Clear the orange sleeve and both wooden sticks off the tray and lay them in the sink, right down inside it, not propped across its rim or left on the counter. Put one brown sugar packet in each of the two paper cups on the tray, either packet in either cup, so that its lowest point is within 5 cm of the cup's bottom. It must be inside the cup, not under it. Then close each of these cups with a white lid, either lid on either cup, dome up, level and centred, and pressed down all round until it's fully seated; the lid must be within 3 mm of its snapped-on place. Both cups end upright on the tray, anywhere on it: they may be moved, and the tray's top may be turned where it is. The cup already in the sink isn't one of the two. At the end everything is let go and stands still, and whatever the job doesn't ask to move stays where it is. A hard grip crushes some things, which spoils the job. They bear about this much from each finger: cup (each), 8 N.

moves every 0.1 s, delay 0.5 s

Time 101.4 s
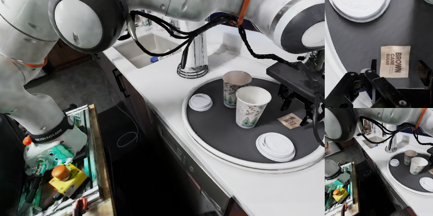C542 R580602335500600501472499596064e462512339

R498506502
R498504501
R498502501
R498501501
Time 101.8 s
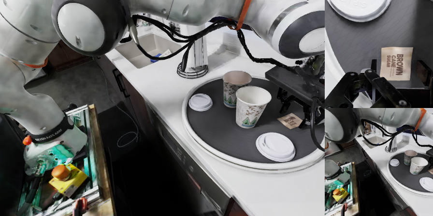C542 R580604335500600500471500596064e462513339

R498501501
R498501501
R498500500
R498500499
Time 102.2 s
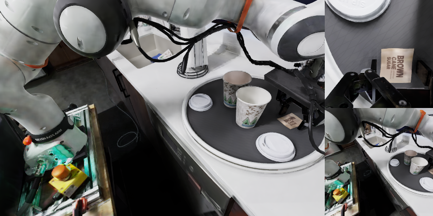C542 R580606335500600500471500596064e463514339

R498499499
R498499498
R499498498
R499498499
R499497499
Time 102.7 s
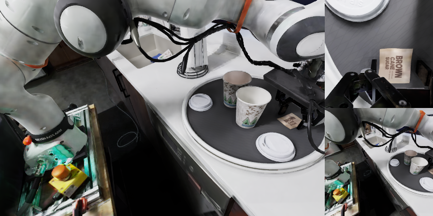C542 R580606336500600500471500596064e463514340

R499497500
R499498501
R499498501
hold
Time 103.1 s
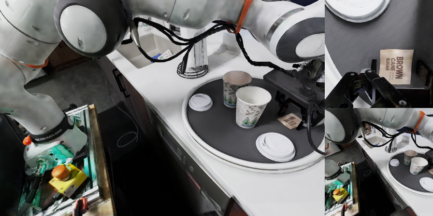C542 R580607335500600500471500596064e463514340

hold
hold
hold
R499500500501499501483
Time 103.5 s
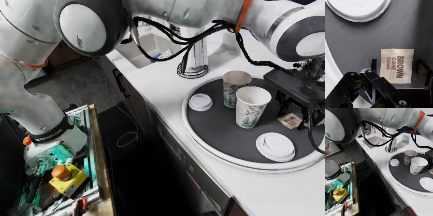C542 R580606335500600500471501596064e462513340

R499500500501499501483
R499500500501499501485
R499500500501499501495
hold
hold
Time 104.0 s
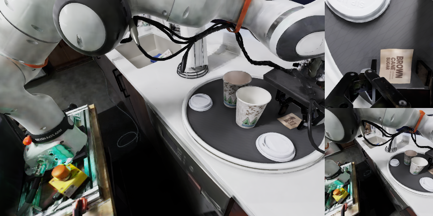C542 R580606335500600499471501596061e462513340

hold
hold
hold
R502501502
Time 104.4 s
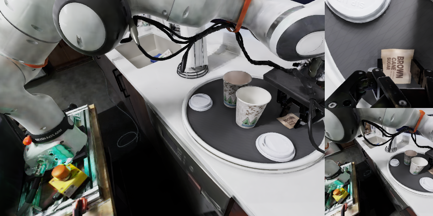C542 R580606335500600500470500596048e462513340

R503501502
R503492502
R503484502
R502466502
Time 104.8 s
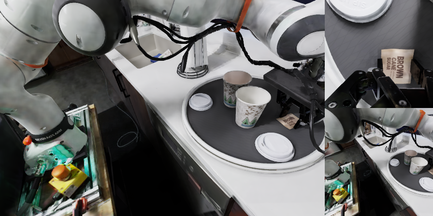C542 R579606335499600500470500595048e462513340

R500450502
R498432502
R496419502
R488424505500498500500
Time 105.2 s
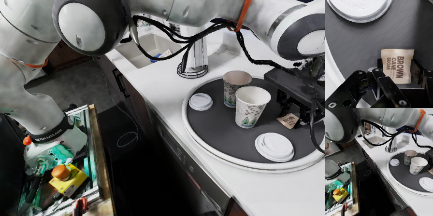C542 R580605335499600500470500595048e462512340

R481435508500495500500
R466455515500490500500
R451471521500487501500
R434486527500482501500
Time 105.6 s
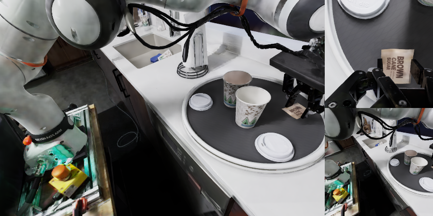C542 R580589335499600500470500595048e461508340

R422494531499479501500
R412501531498478501500
R401512530498478503500
R404525524497480504500
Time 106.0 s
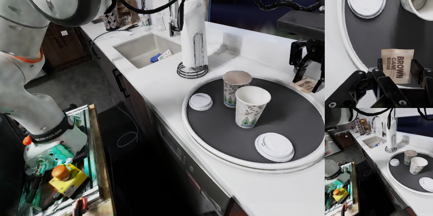C542 R576571338500600501463499593048e455496341

R411534517496483504500
R435536508496488501500
R458529503497492498500
R476521498497495496500
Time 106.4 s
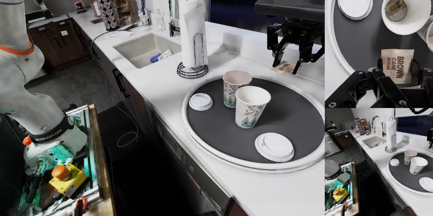C542 R563562348503600503444499583048e443479343

R487517497497497496500
R493510496497498496500
R497504497497498496500
R499500497497499496500
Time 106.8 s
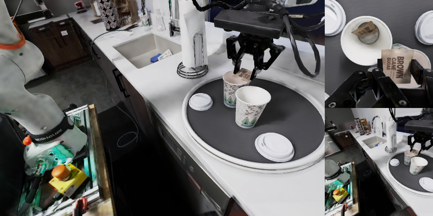C542 R542572354496600503433495574048e432469344

R500498497497499496500
R500497497497499496500
R500497497497499496500
R498498498498499497500
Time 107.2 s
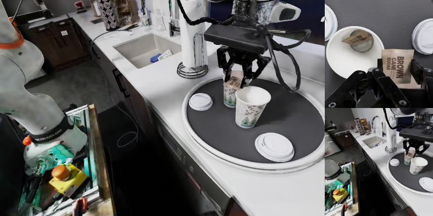C542 R539577354496600502432495573048e430467344

R497498499
R498499500
hold
hold
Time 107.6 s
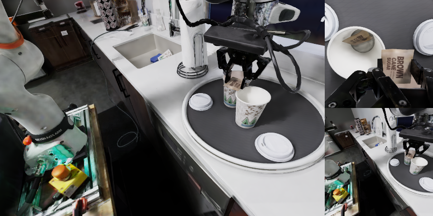C542 R540577353498600501431498573048e430467344

hold
hold
hold
hold
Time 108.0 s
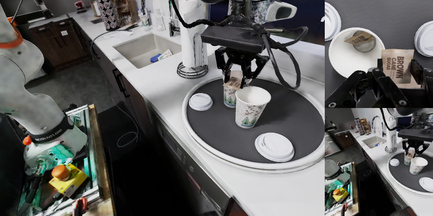C542 R539576353499600500430500572048e428466344

hold
hold
hold
hold
hold
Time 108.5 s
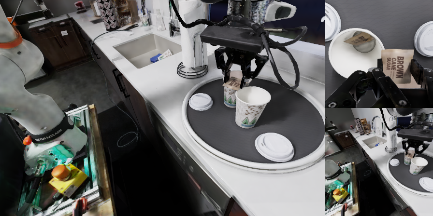C542 R539576353499600500431500572048e428466344

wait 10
R499500500500500500512
R499500500500500500512
R499500500500500500510
hold
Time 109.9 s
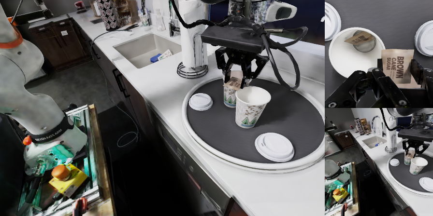C542 R539576353499600500431500572048e428466344

hold
hold
hold
hold
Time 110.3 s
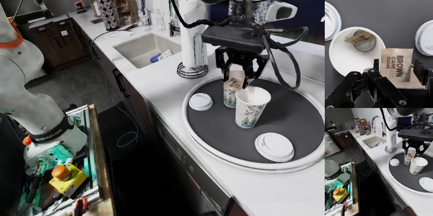C542 R540576353499600500431500572060e429466344

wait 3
R498496499504504500500
R496492498507507500500
R493486496515514500500
R491480495521519499500
R487479492527524499500
R482481492529525498500
R479487492531526498500
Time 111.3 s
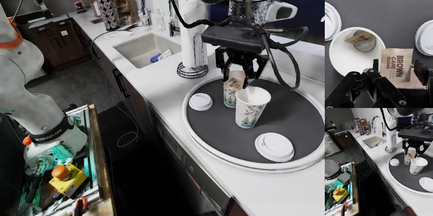C542 R540576353499600501432499574059e428466343

R478492494531526498500
R479496494531527497500
R480498494530527496500
R481499493530528496500
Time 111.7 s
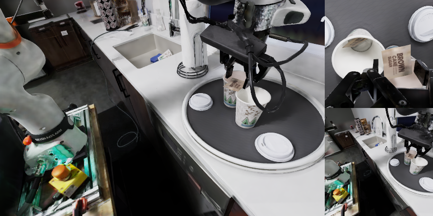C542 R539572350503597523451481585059e426465340

R482499492529528496500
R483498491529529496500
R484497491529529496500
R486495492529529495500
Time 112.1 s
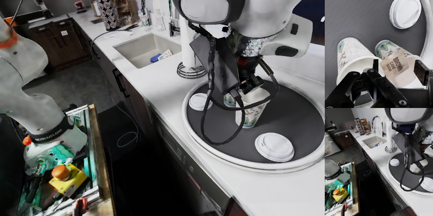C542 R535572348513585551476453585059e422462336

R487494494530529495500
R492493497529528495500
R496493499529528495500
R501492502525524496500
